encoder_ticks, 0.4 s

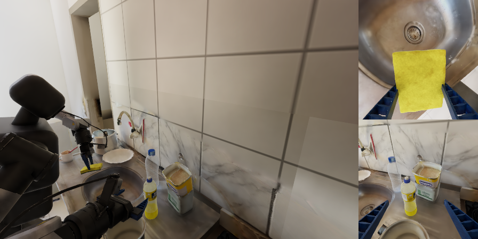R joints 39 -27 -64 -124 57 -67 31, 241 -409 255, 89 38 -27, 39 -92 -3, 101. L joints -62 89 -67 -134 -83 -52 -118, 249 155 104, 1 -40 -91, -45 -82 36, 69. Camera 16 -883 698, 66 69 -30, 73 -69 0
2494,1739,1325,642,2691,1280,2404,101,1341,3066,1289,525,1105,1461,701,69

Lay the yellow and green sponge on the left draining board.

2494,1739,1325,642,2691,1280,2404,101,1446,3178,1263,551,1101,1541,730,28
